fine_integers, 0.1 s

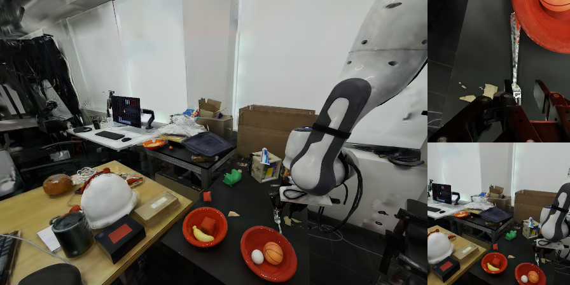R 474 26 99, 1 -3 -100, 79 61 -1, 31. Camera 322 527 563, 70 -61 -36, -66 -76 1
47426,2634,9860,13776,27997,-326,3135

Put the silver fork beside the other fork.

47881,1988,10258,13367,28350,-96,3135
